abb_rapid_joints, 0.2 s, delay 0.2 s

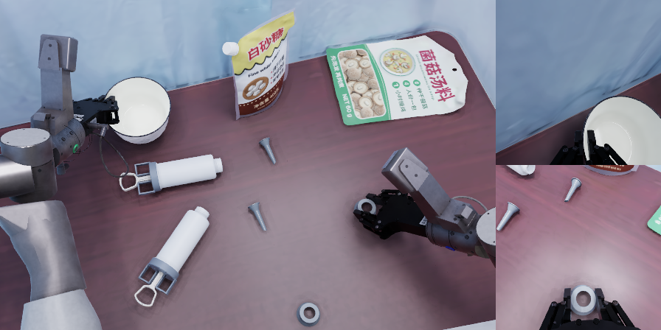R joints -28 35 0 -124 11 42 23, 352 -193 27, 58 40 -71, 57 -82 0, 30. L joints -28 10 3 -77 10 49 -38, 637 195 88, 69 -38 -61, -43 -90 8, 7. Camera 105 85 846, 42 -11 -90, -26 -97 0
T_ROB_R: MoveAbsJ [-28.0,34.9,-0.5,-123.8,10.9,41.7,23.2], vmax, fine, tool0;
T_ROB_R: g_MoveTo 30.3;
T_ROB_L: MoveAbsJ [-27.7,9.8,2.6,-77.2,10.1,49.1,-38.0], vmax, fine, tool0;
T_ROB_L: g_MoveTo 6.7;

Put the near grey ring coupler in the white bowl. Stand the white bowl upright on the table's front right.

T_ROB_R: MoveAbsJ [-28.0,35.7,2.9,-128.0,12.7,46.2,24.1], vmax, fine, tool0;
T_ROB_R: g_MoveTo 0.0;
T_ROB_L: MoveAbsJ [-23.9,9.3,0.8,-88.0,7.3,54.4,-41.4], vmax, fine, tool0;
T_ROB_L: g_MoveTo 0.6;
